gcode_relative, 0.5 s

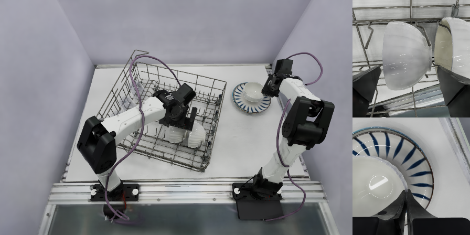R 470 -433 98, 54 -27 -80, -48 -88 -3, 3. L 259 32 136, 30 -18 -94, -31 -95 9, 88. Camera -111 43 856, 50 0 -87, -1 -100 0

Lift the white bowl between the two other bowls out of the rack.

T1 G91 G1 X-0.1 Y-0.1 Z-0.3 A0.0 B0.1 C0.1 S0.0
T2 G91 G1 X-2.2 Y-1.8 Z-10.6 A-2.0 B1.0 C-1.1 S88.4
